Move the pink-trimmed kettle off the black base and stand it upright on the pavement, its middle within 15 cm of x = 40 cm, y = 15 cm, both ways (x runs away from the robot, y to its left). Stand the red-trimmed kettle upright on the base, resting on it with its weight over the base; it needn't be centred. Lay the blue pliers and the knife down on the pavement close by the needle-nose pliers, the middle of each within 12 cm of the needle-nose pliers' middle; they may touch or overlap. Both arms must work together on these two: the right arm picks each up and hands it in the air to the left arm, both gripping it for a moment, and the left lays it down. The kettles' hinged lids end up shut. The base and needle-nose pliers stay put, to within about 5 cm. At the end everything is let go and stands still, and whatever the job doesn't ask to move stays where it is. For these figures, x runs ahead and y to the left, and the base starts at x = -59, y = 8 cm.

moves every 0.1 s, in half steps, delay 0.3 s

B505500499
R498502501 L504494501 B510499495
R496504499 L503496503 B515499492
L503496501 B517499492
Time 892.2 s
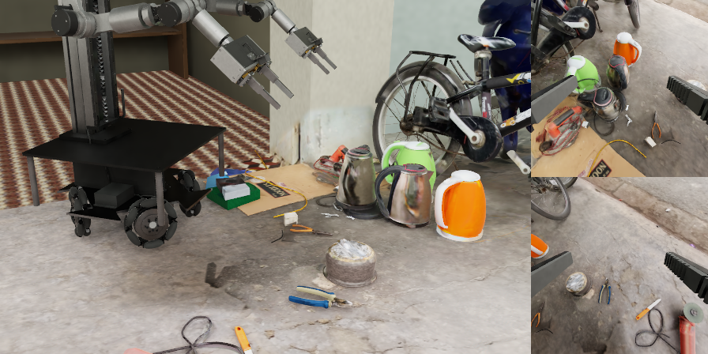C519 R515570598572566478467505406093e392530634 L562585783570567475465502406092e442532831 E500563

L503496501 B518499491
B518499490
B518498490
B518498490
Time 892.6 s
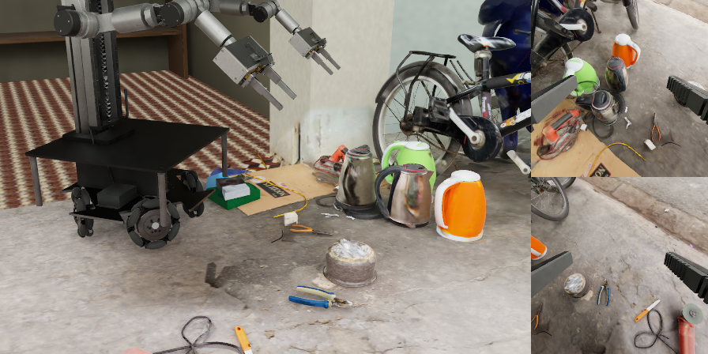C519 R516570595571566477466505406093e394530633 L565585780570567474464502407092e446532829 E500563

B518498490
B518498491
B518499490
B518499490
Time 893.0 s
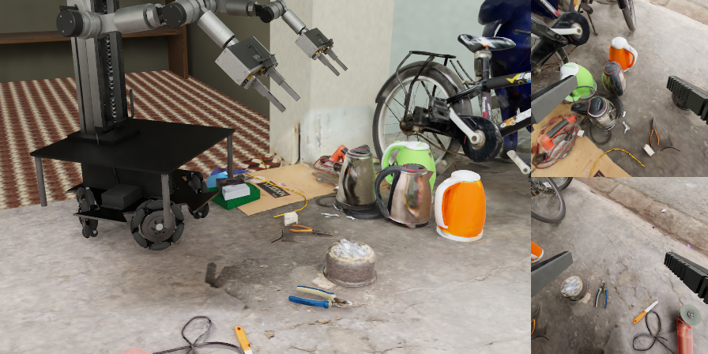C519 R518570590571566476464505407093e397530631 L571585773569567473462502408092e453532826 E500563

B518499490
B518498490
B518498490
B518498491
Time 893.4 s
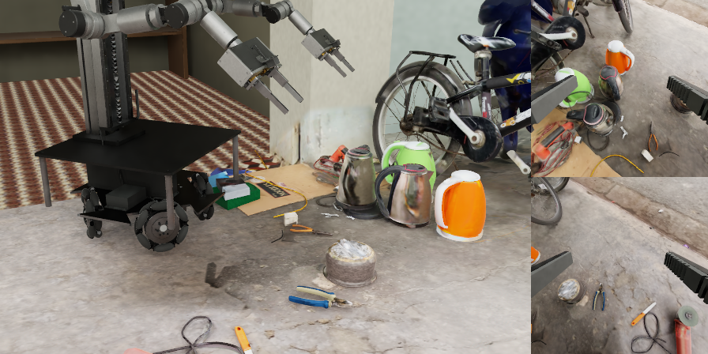C519 R520570586570566475462505408093e399530629 L576585769569567471460502408092e459532823 E500563

B518498491
B518499490
B517499490
B517499490
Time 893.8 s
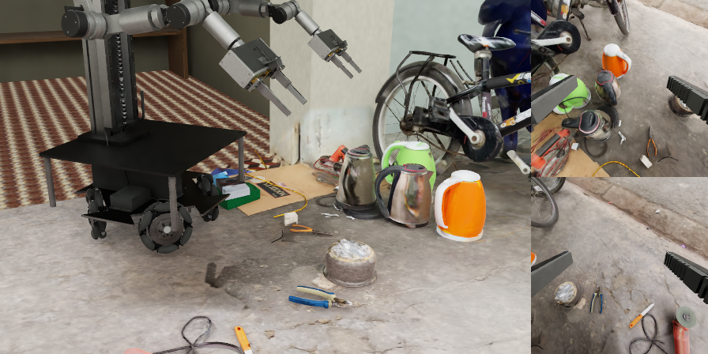C519 R521570581570566473460505408093e401530627 L581585763568567470458502409092e465532819 E500563

B518498490
B518498491
B518498490
B518498490
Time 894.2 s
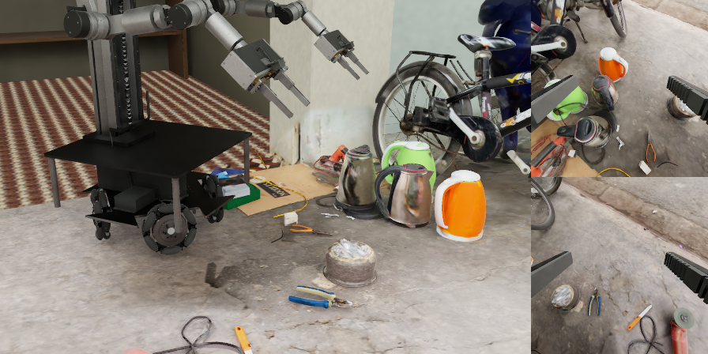C519 R522570577569566472458505409093e403530624 L586585756567567469456502410092e472532815 E500563

B518499490
B518499490
B518499490
B518498491
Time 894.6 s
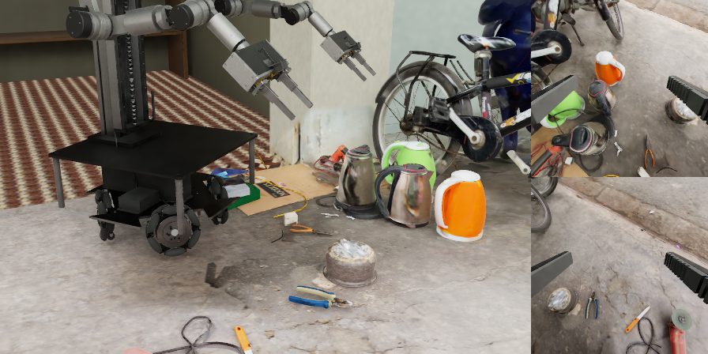C519 R523570572569566470456505410093e405530622 L591585751567567467455502411092e477532812 E500563

B518498490
B518498490
B518499490
B518499490
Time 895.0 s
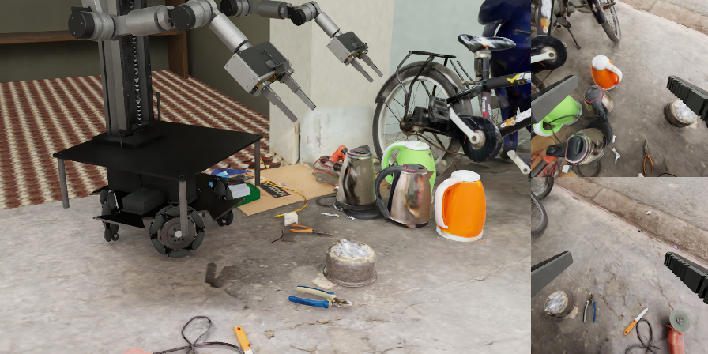C519 R525570567568566469454505411093e408530620 L596585744566567466453502412092e484532808 E500563

B518499491
B513499493
B508499496
hold
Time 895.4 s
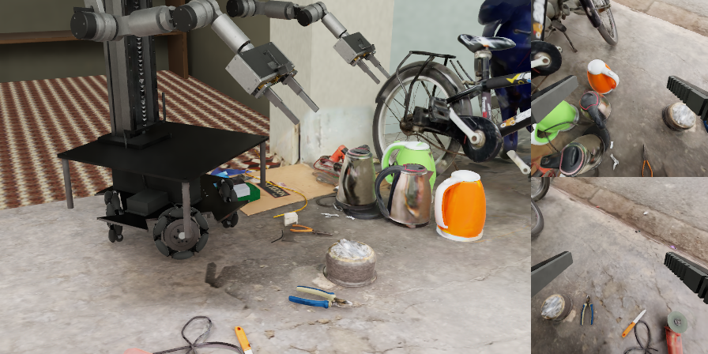C519 R526570563567566468453505412093e410530618 L600585739565567465451502413092e489532805 E500563

hold
hold
hold
R504506503e505500502
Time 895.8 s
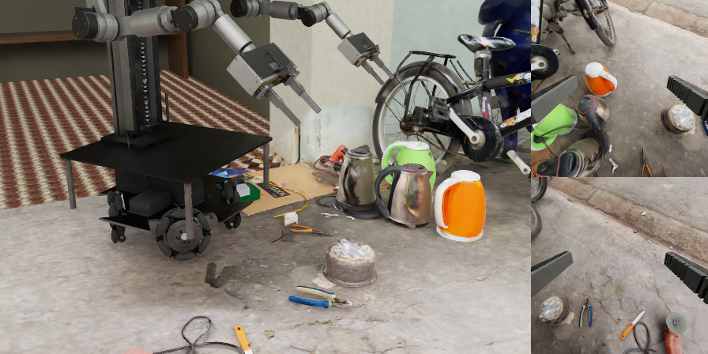C519 R526570561567566467452505412093e411530617 L602585736565567464450502413092e492532803 E500563

R510528515505502504500e516498505
R517554532512504509500e533496510
R524574548517502514500e545494516
R528588569517502518500e555492522
R531596590518502520500e562488525
R529596607517498523500e566484530
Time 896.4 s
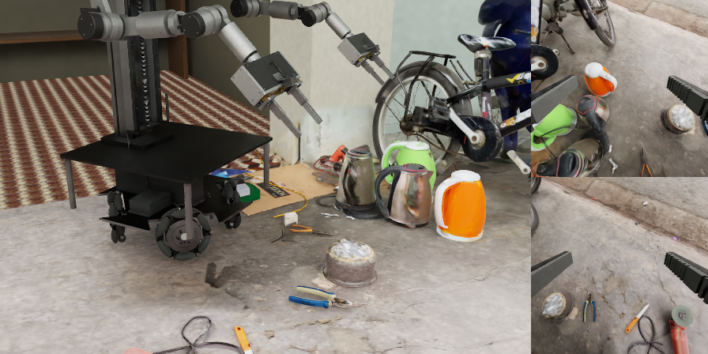C519 R528582566562573471449508414093e417529619 L602585736565567464450502413092e492532803 E500563

R524592619516496525500e570478532
R520582628512492526500e568474533
R511572628509490525500e564472533
R499560624506488524500e559470534
